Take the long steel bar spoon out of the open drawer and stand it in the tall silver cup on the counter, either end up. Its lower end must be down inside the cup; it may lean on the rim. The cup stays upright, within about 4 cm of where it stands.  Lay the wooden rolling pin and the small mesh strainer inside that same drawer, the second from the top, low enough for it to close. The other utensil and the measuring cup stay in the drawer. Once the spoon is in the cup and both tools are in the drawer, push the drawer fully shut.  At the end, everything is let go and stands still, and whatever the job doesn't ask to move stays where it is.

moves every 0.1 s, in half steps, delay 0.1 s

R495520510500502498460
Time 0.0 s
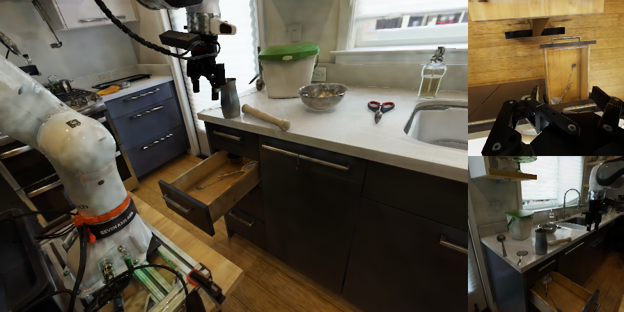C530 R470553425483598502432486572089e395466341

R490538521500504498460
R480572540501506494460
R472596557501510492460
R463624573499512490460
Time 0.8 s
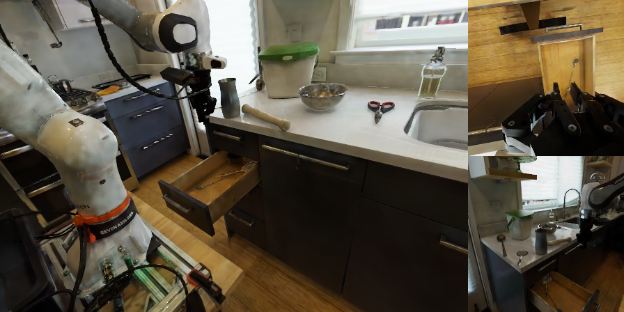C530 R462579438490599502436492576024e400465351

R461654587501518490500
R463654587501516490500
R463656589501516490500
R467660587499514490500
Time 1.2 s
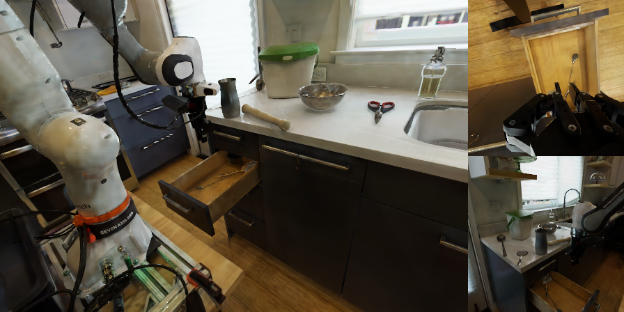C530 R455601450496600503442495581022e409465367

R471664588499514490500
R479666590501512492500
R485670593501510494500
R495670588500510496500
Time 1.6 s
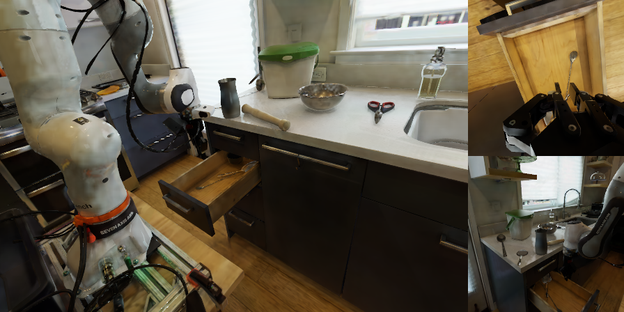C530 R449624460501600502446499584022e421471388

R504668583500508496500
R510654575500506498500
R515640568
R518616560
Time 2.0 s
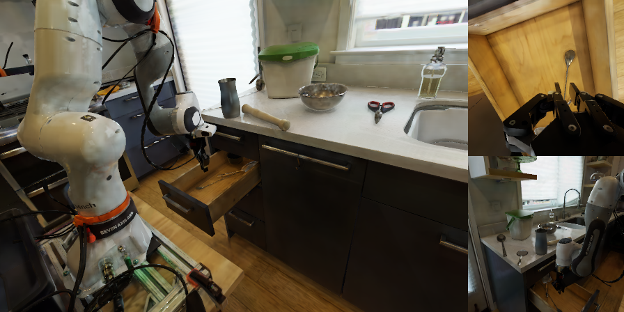C530 R447647469501600501449500586022e429486409

R519598552
R518574544504500496500
R514556538504500496500
R513534529504500496500
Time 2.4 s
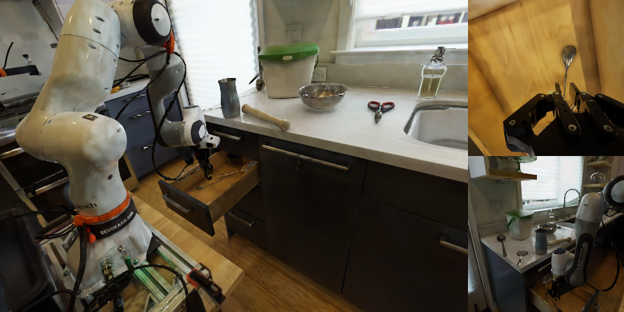C530 R448661474501600500449500586022e432498420

R512516523
R510504519
R509498515
R509498513
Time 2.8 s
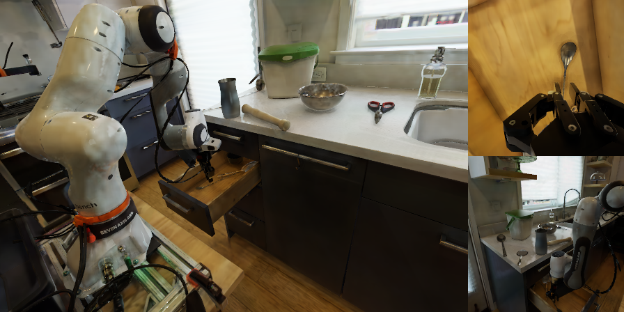C530 R448664475501600501449500586022e432501422

R507498511
R507500509
R503500506
R502502504
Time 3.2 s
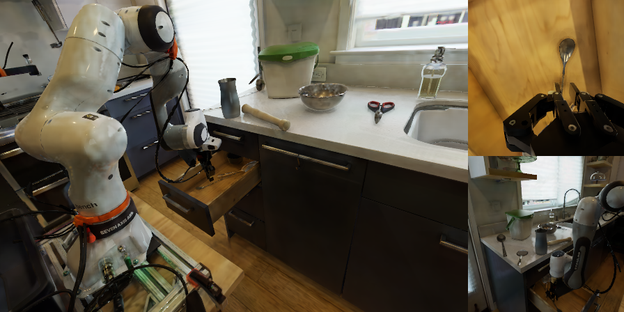C530 R449664477502600502449500586022e432502422

hold
hold
hold
hold
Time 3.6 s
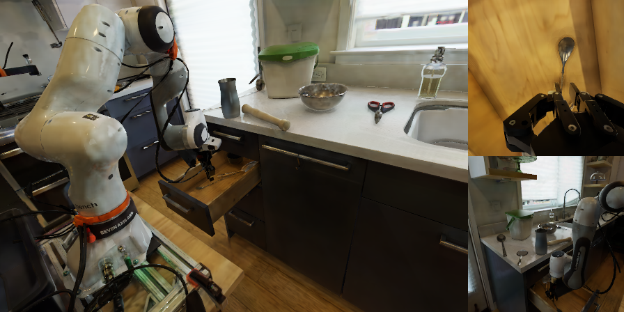C530 R449664477503600502449500586022e432502423

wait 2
R502512502
R501524506
R501534506
R501542506
R501538506
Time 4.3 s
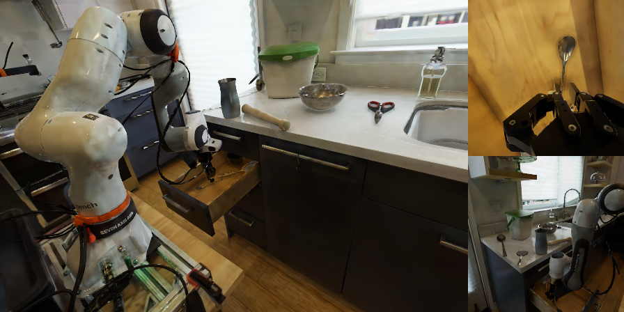C530 R449667477503600502449500586022e432504424

R502532504
R502522504
R500514504
R500510504
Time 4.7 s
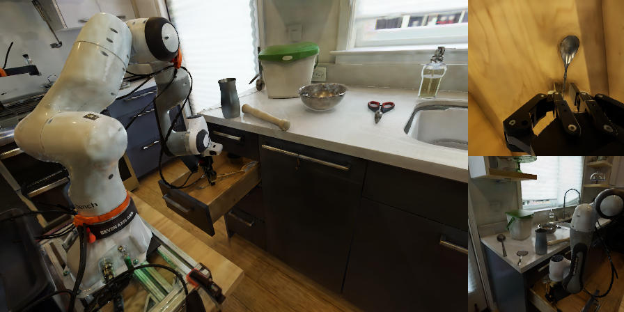C530 R449671477503600502449500586022e433508426

R500508504
R500510502
R500512502
R500512500
R500512500
R500512500
R500512500
R500512500
R500512500
R500512500
R500512500
R500512500500502500478
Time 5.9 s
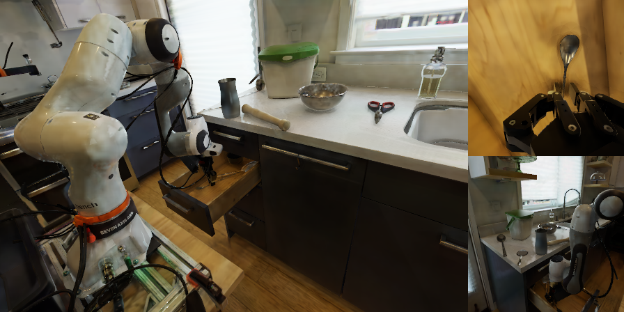C530 R449672478503600502449500586022e433509427

R500512500500502500478
R498512500500502500482
R496512500500500500492
R494512499
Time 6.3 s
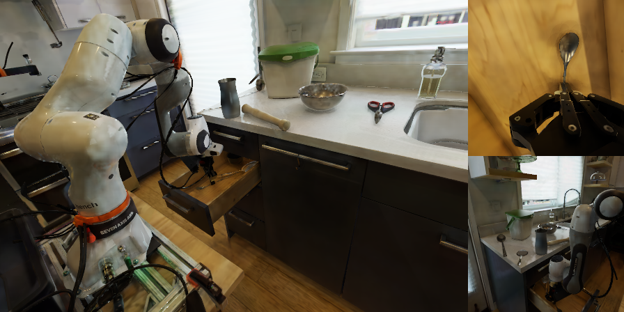C530 R450672478503600502450500586003e432509427

R494512499
R494512499
R494512499
R494512499
R494512499
R489500489498500504498
R484488478497498506498
R474480463495494508498
R463474448493492511498
R455464431491488513498
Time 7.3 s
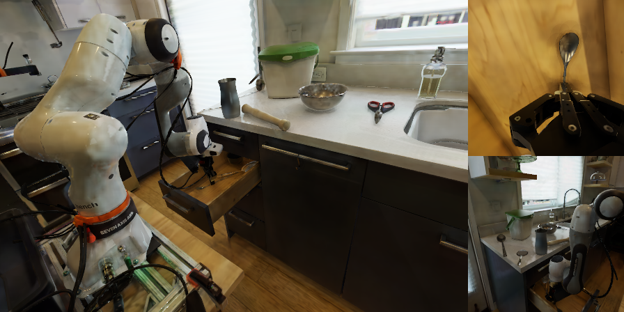C530 R449672478503600502449500586003e433508426

R454456419488486517498
R456440417486486521498
R460424420483486524498
R465406426479488528498
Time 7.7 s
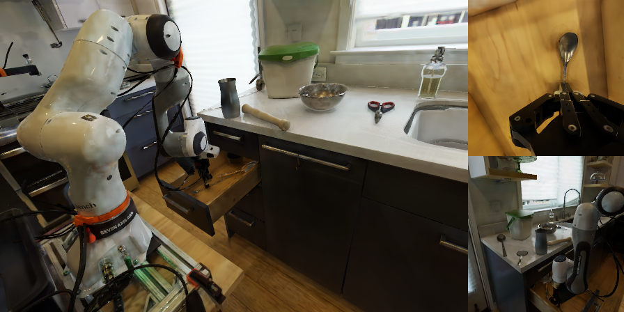C530 R443671470496600499446499584003e436505423

R467394432477492530498
R464388436477496532498
R458386439476498534498
R454382439477500532498
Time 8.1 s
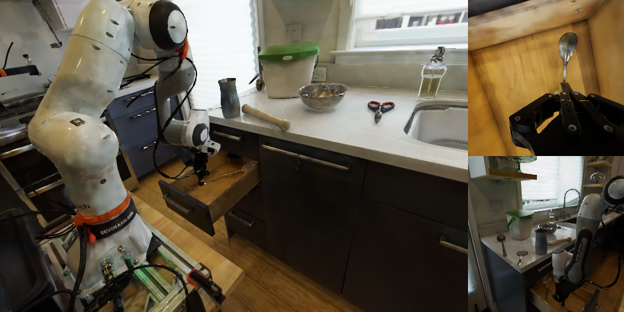C530 R438661464482598489445499583003e443498414

R450380439479502530498
R452368441483508526498
R454356439488512523498
R467334444490524523498
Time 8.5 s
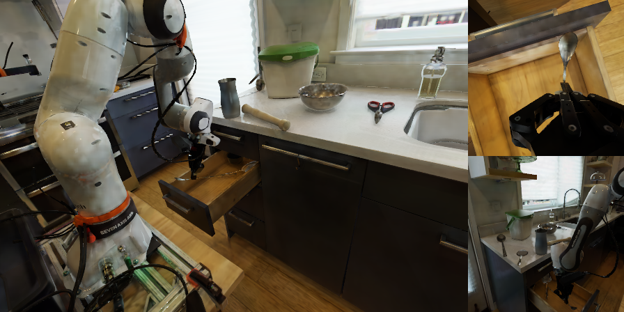C530 R432648460467593482450499586003e444490405

R481318446490534523498
R497302451491546525498
R506294456491556527498
R512290465493558529498
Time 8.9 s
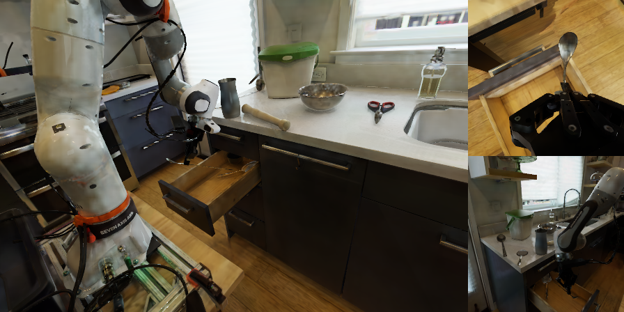C530 R431625459452587486470498595003e437478393

R515292473495558532498
R519296488497554532498
R526300503499552534498
R534304520500546536498
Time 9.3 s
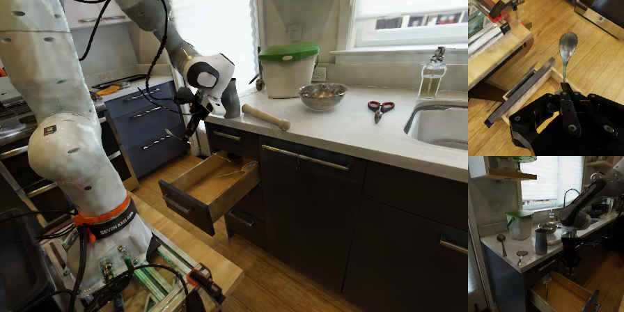C530 R436598458437578502501499600003e426469380

R541308530502542538498
R546310539504538541498
R548312545506536543498
R550312547508536543498
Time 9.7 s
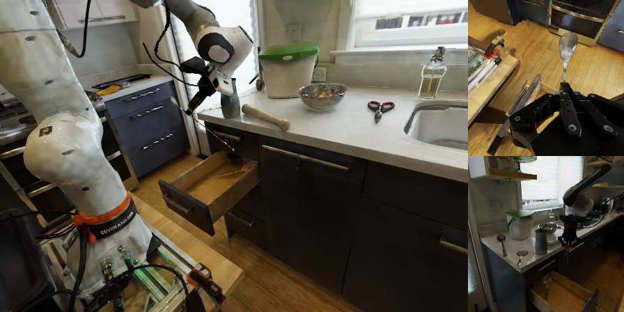C530 R445572464428567518525500597003e422467375

R549312549508534543498
R549312549508534543498
R551312551510532543498
R551312551510532543498
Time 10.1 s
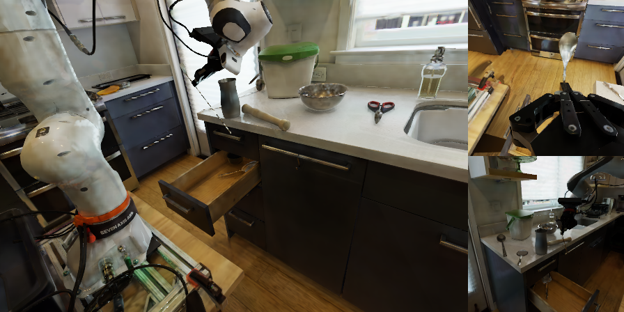C530 R455547472423552537545504589003e424467373

R553312550510530543498
R553312550510530543498
R553310550510530543498
R560318558510530541498
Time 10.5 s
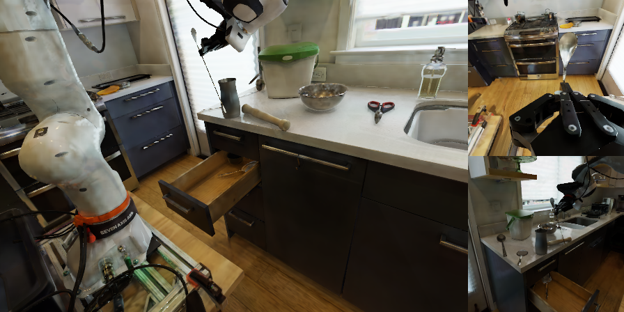C530 R466522480424535555561511578003e427468373

R568328567510528541498
R576358584510526537498
R588388599511524535498
R588428607509520529498
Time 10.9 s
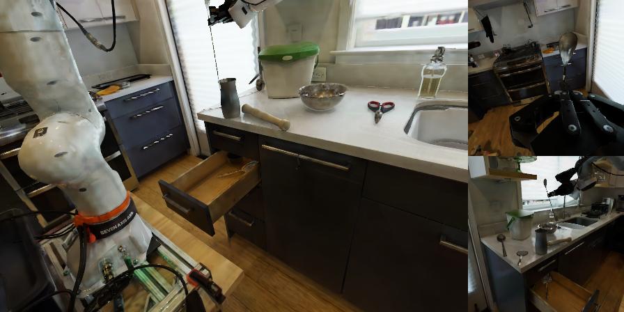C530 R478501491430520569572522566003e431469374

R579454610510514523498
R564472601510508517498
R551476590511504513498
R537474568509502511498
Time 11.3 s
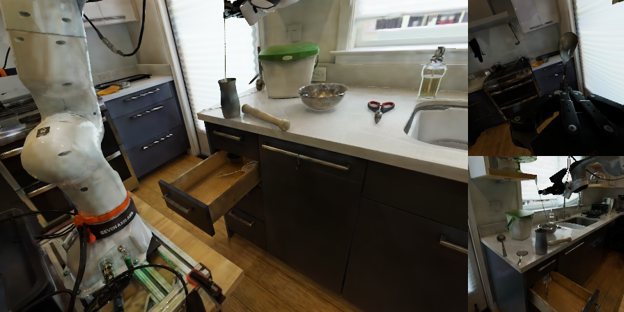C530 R491499505436512576576529559003e441474379

R527468553509502507498
R513460533508500505498
R502456518508500503498
R493454509508498503498
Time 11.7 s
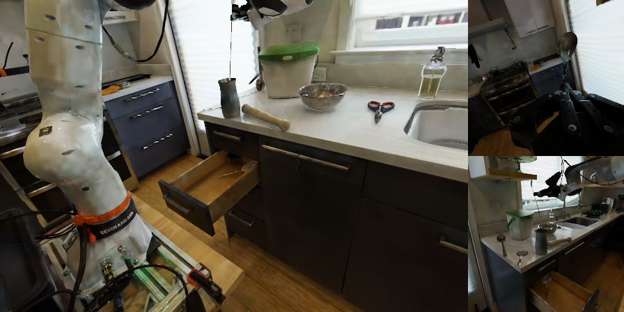C530 R496501512437509577576531558003e448479383

R489456507508498501498
R487458505508498501498
R487460505508498501498
R488466503
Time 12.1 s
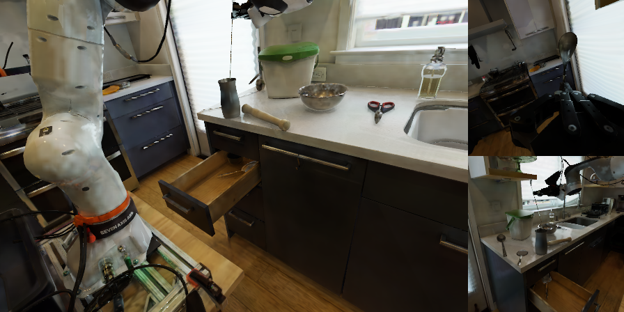C530 R497499513437508577575530558003e448480384

R492478499
R494488495
R497496494
R499498492
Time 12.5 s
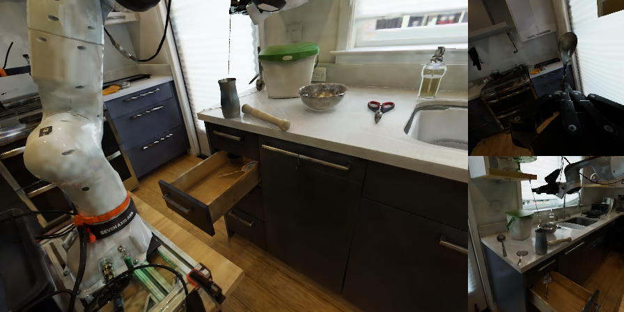C530 R496496514437506577575529559003e448480384

R497500492
R497500494
R495500493
R494500495
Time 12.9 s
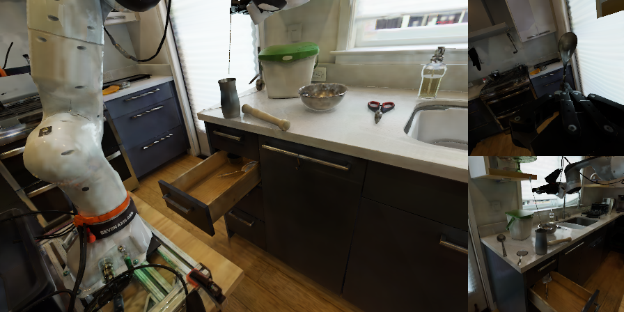C530 R496495514437506577575529559003e448480384

R494502495
R494502495
R496502496
R496502496
R498504498
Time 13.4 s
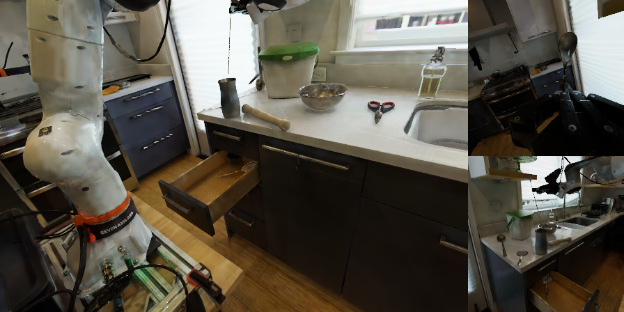C530 R496495514437506577575529560003e448480383

R498502498
hold
hold
hold
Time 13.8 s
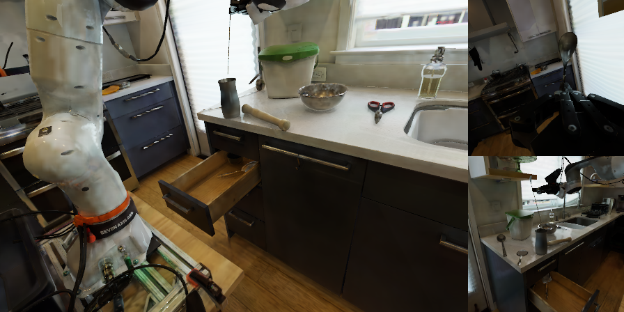C530 R495495513436506577575530559003e448480383

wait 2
R498524498
R496548496
R493582493502502500498
R491608491
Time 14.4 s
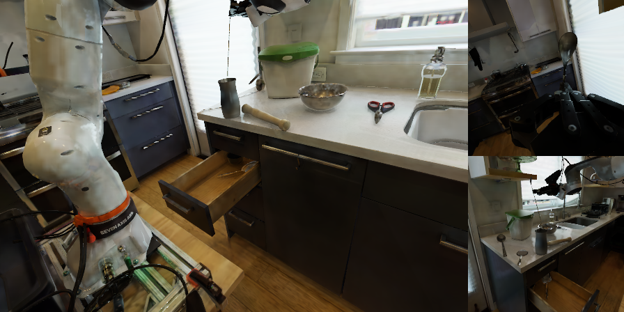C530 R495499513436506577574531559003e448479383

R491624491504502500498
R493628491506504501498
R494626495506504501498
R496626498506504499498
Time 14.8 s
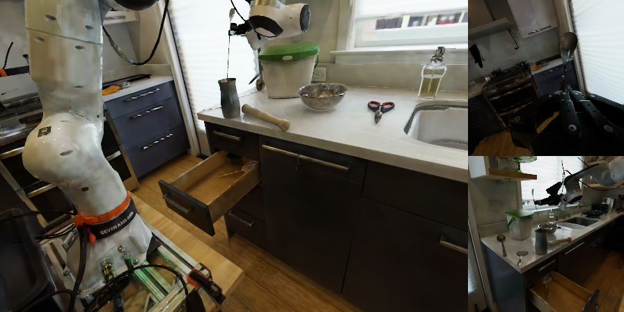C530 R492516510436505577574532560003e448480383

R500612502506504499498
R504600504506506499498
R507576509504506498498
R509560511504506496498
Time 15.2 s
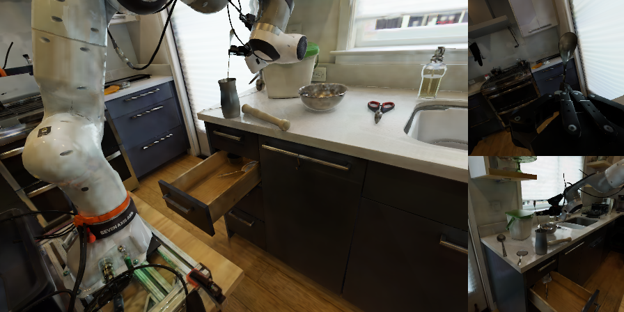C530 R490532508436502577573532560003e451482384

R511538513503504494498
R513522513503504494498
R515514516503504494498
R515512516501504494498
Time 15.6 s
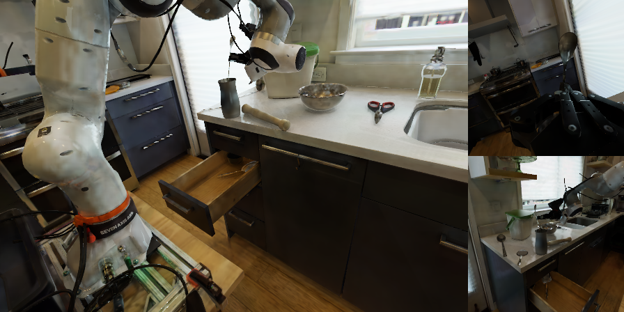C530 R489537507436501577573532560003e452483384

R515510516500504496498
R513510515500504496498
R511508513
R507508513
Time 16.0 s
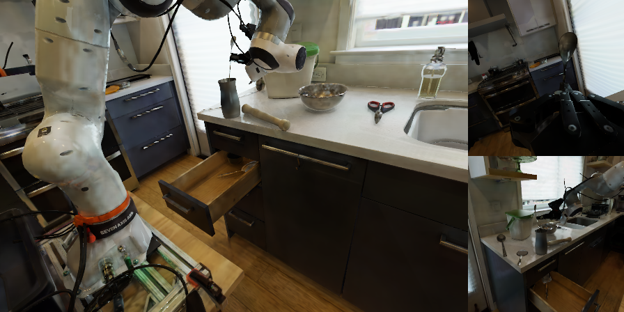C530 R490537508437502578575531559003e452483384

R505506511
R503502510
R503500508
R504498504
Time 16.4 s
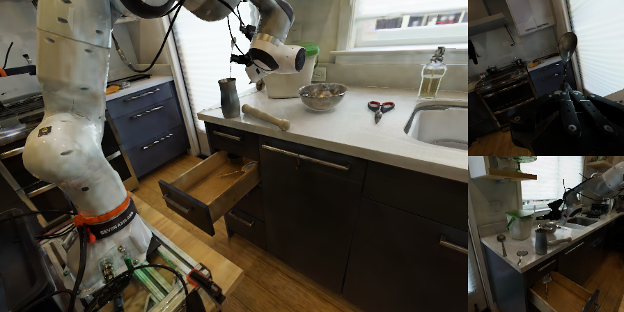C530 R491539509438502578575530559003e452483385

hold
hold
hold
hold
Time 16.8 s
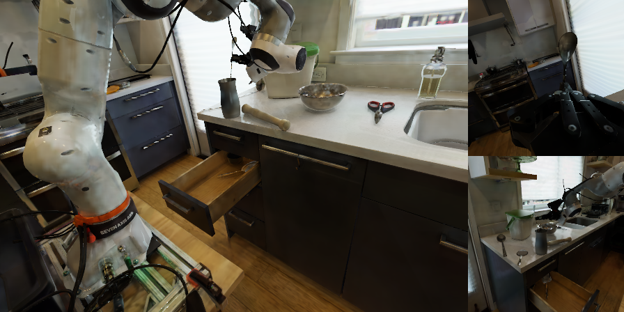C530 R491538510438502578575530559003e453484385

hold
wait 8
R498500498500498500540
R498500498500498500540
R498500498500498500540
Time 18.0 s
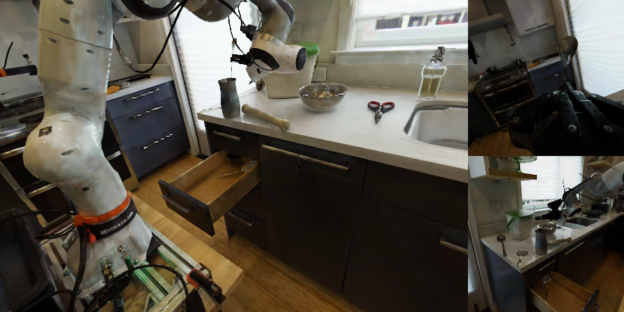C530 R491538510438502578575530559011e453484385

R498500498500498500540
R498498498500498500539
R498500498500498500530
R498500498500500500520
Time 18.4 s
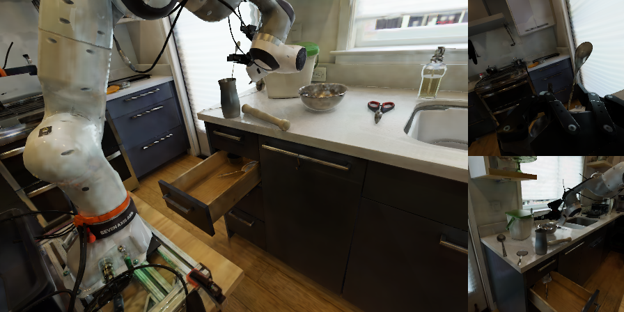C530 R491538510438502578575530559049e453484385

R498500498500500500511
hold
hold
hold
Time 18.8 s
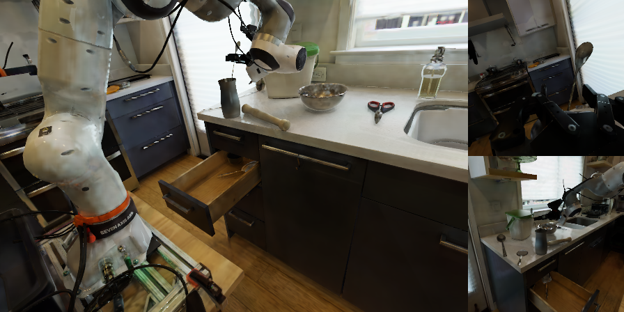C530 R491538509438502578575530559065e453484385

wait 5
R514500481
R528500463
R549500437496500496500
R564500420495500493500
R567504416488498483500
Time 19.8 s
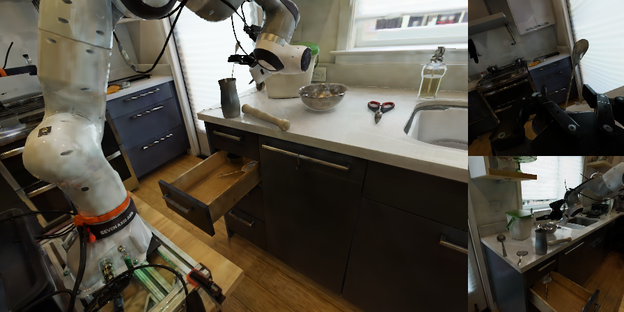C530 R495539504437503578575530559065e454484384

R560508424480498476500
R546516438472498463500
R533520451464496454500
R530526457457498447500
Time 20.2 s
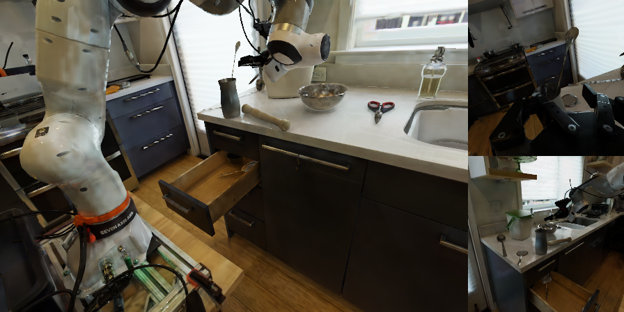C530 R504543491437519575577526558065e454483381

R534532463454500441500
R536536465452500439500
R536538463454500437500
R536542465452500439500
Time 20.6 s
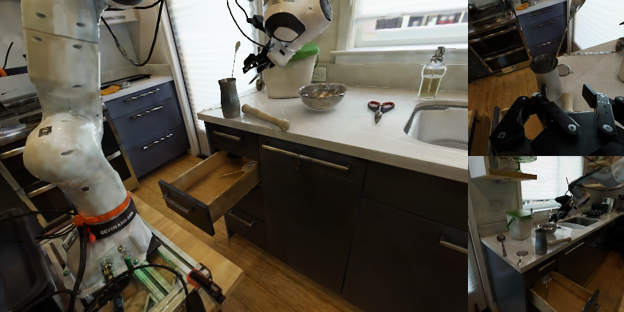C530 R509549483445553564582518555065e448478380

R534548465452500439500
R525558468449500443500
R519566472449500445500
R512572479451502449500
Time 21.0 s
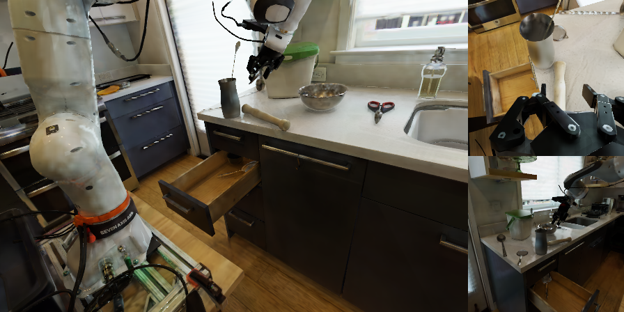C530 R514556477464582544584508554065e441475381

R510574485450502453500
R505572490456504459500
R503568494459504464500
R504558500467502471500
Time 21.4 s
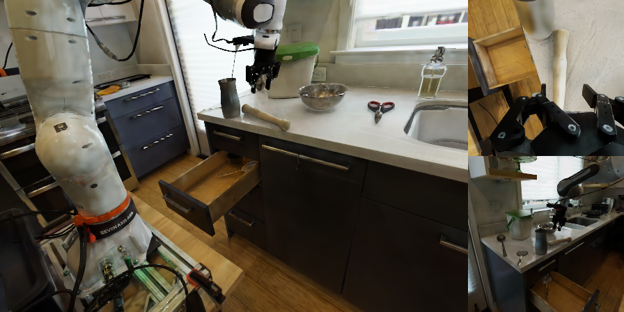C530 R516567474485597518586504552065e437475385

R506554505472502475500
R507544509482502480500
R509538511487500485500
R509526513495500489500
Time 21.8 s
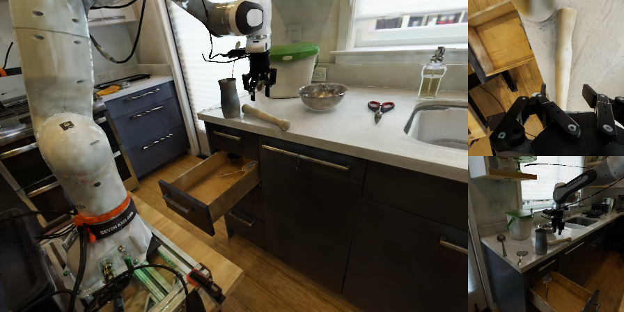C530 R515574472496600502587503550065e436475388

R507516513499498494500
R507508515
R506506517504498496500
R504504519504498496500
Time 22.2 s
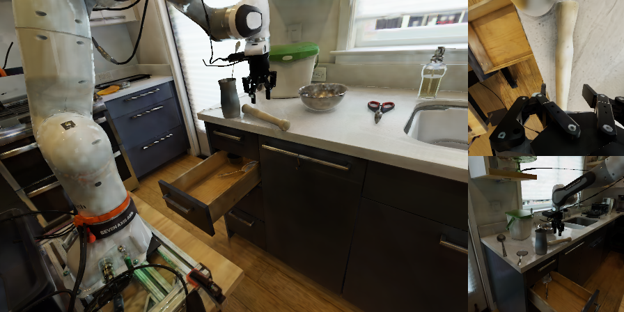C530 R516576472498600499587502549065e437476389

R504504519504498496500
R502506516
R501506512
R499504506
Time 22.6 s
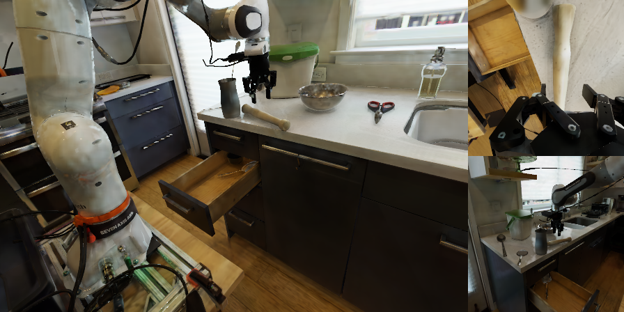C530 R516576473499600500587501549065e437476389

R500502502
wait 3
R500518498
R502536498
R502560496
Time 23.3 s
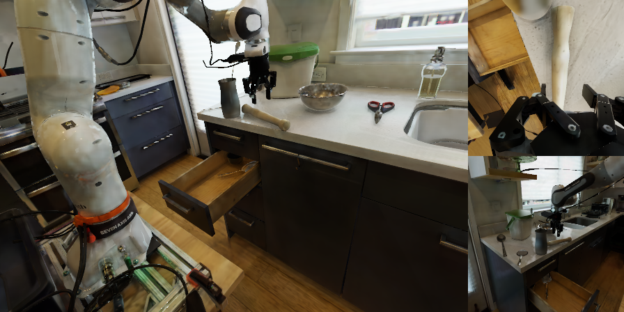C530 R516577474500600501587500550065e437477390

R502578496500498500500
R501578494
R501572494
R501554494
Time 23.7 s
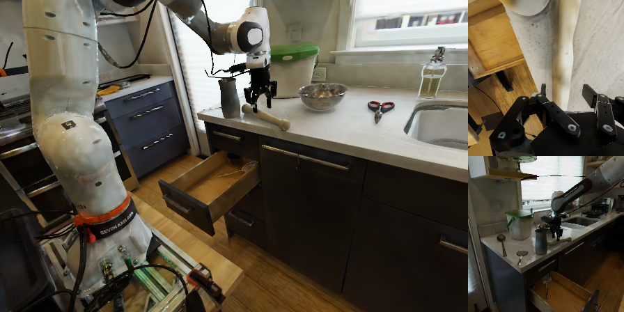C530 R517587474500600501587500550065e439479392

R501540494
R501522494
R501510494
R499502494
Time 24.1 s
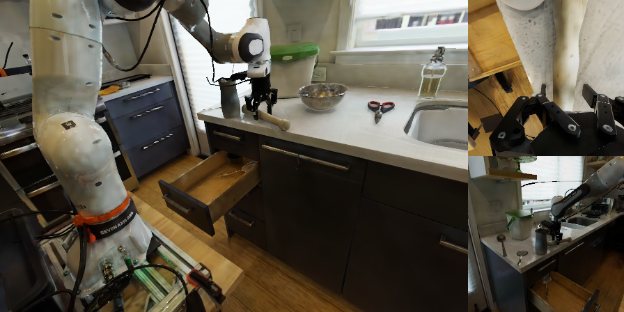C530 R517594474500600501587500549065e441480394

R499500492
R499500494
R499498494
R496498496
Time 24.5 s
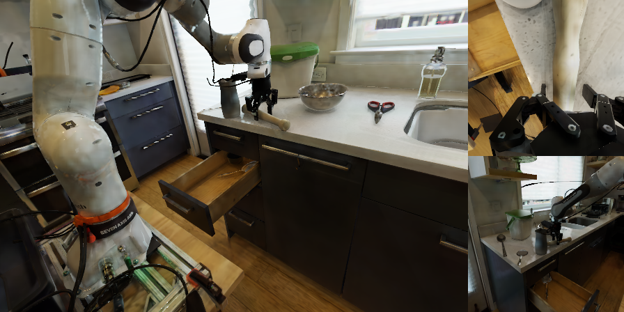C530 R517594474500600501587500550065e441481394

R496496496
R496496498
R496496498
R498496498
